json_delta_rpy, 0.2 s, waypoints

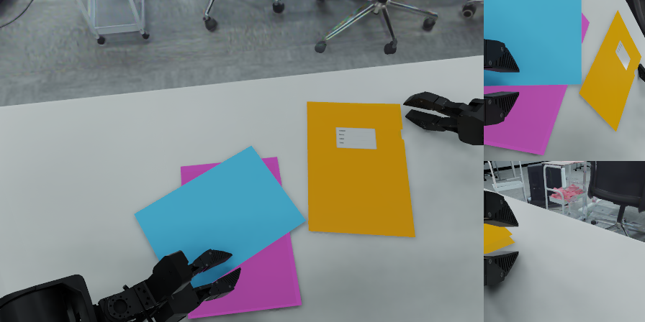R 571 -439 27, 64 52 -56, -44 -36 -83, 34. L 255 29 37, 33 -66 -67, -90 -44 0, 27. Camera 165 12 770, 39 -4 -92, -11 -99 0

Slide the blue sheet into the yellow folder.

{"right": {"position": {"x": -0.3, "y": 0.9, "z": -4.4}, "rotation": {"roll": 0.0, "pitch": 0.0, "yaw": 0.1}, "grip": 0.32}, "left": {"position": {"x": 0.0, "y": 0.0, "z": -0.1}, "grip": 0.26}}
